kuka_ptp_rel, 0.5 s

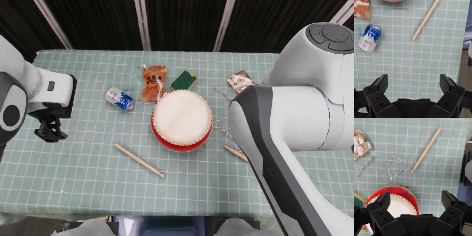R joints 1 -41 -1 -154 -1 112 44, 323 -248 300, -2 0 -100, -100 -3 2, 85. L joints 1 -41 1 -153 1 113 46, 334 259 306, 1 1 -100, -100 0 -1, 85. Camera 123 -38 854, 36 -1 -93, 0 -100 1

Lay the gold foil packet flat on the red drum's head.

R: PTP_REL {A1 -1.97, A2 7.67, A3 0.07, A4 1.94, A5 0.14, A6 6.73, A7 4.72}
L: PTP_REL {A1 -1.36, A2 7.42, A3 -3.37, A4 1.03, A5 1.97, A6 6.06, A7 -0.02}
